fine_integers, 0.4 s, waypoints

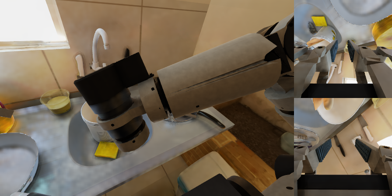R 553 -78 191, 91 -8 -40, 29 81 51, 56. L 512 237 219, 45 -29 -85, 47 88 -5, 23. Base. Head -24 39. Camera 159 -19 484, 69 -35 -63, -39 -92 8
55264,-7826,19142,6631,18826,3262,5602,51194,23723,21903,6197,25289,-2414,2278,0,0,0,-4193,6807

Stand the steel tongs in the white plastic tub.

53530,-12733,18815,11885,17217,4777,5634,51229,23734,21844,6146,25310,-2422,2446,-7,3,-4,-4152,6785
